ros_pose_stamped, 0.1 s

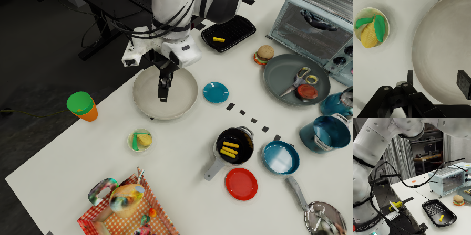R 442 -511 131, 0 -18 -98, -55 82 -15, 63. Camera 699 -755 654, -29 34 -89, 76 65 0
pose: {position: {x: 0.4416, y: -0.5109, z: 0.1309}, orientation: {x: 0.288, y: -0.954, z: 0.085, w: 0.023}}
gripper: {position: 0.0631}

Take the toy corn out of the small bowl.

pose: {position: {x: 0.4609, y: -0.5509, z: 0.1140}, orientation: {x: 0.296, y: -0.951, z: 0.089, w: 0.021}}
gripper: {position: 0.0625}
